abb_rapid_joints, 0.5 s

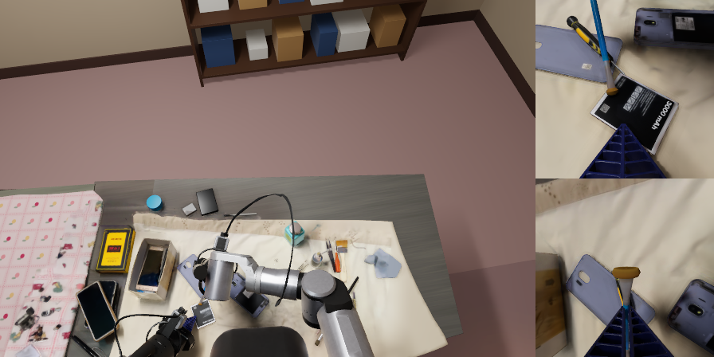R joints -78 -9 73 -69 -48 65 7, 418 136 82, 38 20 -90, -22 -93 -30, 5. L joints 18 52 -27 -113 38 14 100, 280 201 15, 62 -46 -63, -60 -80 0, 0. Camera 65 -45 1320, 48 -2 -88, -5 -100 -1
T_ROB_R: MoveAbsJ [-77.7,-8.9,72.6,-69.1,-48.5,65.2,7.5], vmax, fine, tool0;
T_ROB_R: g_MoveTo 5.5;
T_ROB_L: MoveAbsJ [17.7,52.1,-27.3,-113.1,38.2,13.9,100.4], vmax, fine, tool0;
T_ROB_L: g_MoveTo 0.0;

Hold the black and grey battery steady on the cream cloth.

T_ROB_R: MoveAbsJ [-75.9,-14.1,77.7,-83.4,-45.2,67.9,18.0], vmax, fine, tool0;
T_ROB_R: g_MoveTo 0.0;
T_ROB_L: MoveAbsJ [17.6,52.1,-27.3,-113.0,38.1,14.6,100.3], vmax, fine, tool0;
